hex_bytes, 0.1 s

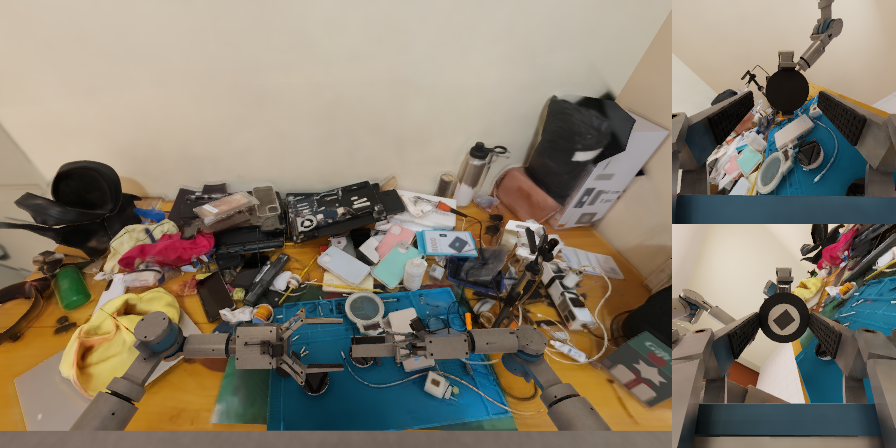R 36 588 279, -100 4 -2, 2 78 62, 65. L 9 587 283, 100 -1 1, 1 63 -77, 81. Base. Camera 766, 0 67 74, 100 1 0

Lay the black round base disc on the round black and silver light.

80A8107EC7BA7CD7E95AA7F67FC7DD8008008001CE800800800
